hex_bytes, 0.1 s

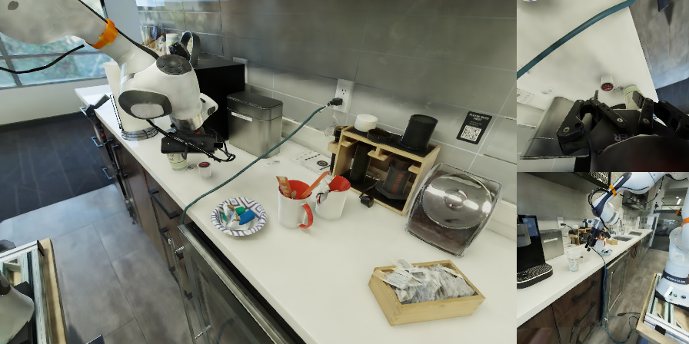R -196 398 734, -4 89 45, -100 -1 -7, 78. Camera 510, 1 53 85, 100 -2 0

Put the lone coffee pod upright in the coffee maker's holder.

7F08008208008008001B1
